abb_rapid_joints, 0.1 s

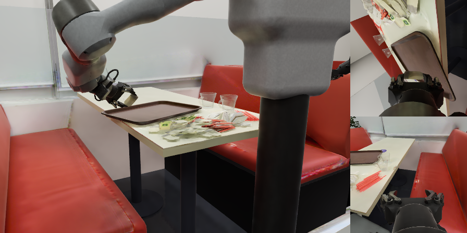R joints 84 -75 -86 116 4 -28 -78, 300 -453 137, 76 30 -57, 38 -93 2, 89. L joints 66 -25 -18 -84 91 -32 -33, 500 336 92, 60 -69 -41, 21 63 -75, 61. Camera -617 567 288, 91 -35 -23, -36 -93 -1
T_ROB_R: MoveAbsJ [84.1,-74.7,-85.8,116.3,3.8,-28.2,-78.4], vmax, fine, tool0;
T_ROB_R: g_MoveTo 89.4;
T_ROB_L: MoveAbsJ [66.0,-25.3,-18.0,-84.2,91.2,-31.6,-33.4], vmax, fine, tool0;
T_ROB_L: g_MoveTo 60.6;

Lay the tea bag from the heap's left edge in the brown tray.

T_ROB_L: MoveAbsJ [55.3,-28.5,-10.7,-77.3,111.3,-19.4,-41.2], vmax, fine, tool0;
T_ROB_L: g_MoveTo 53.7;
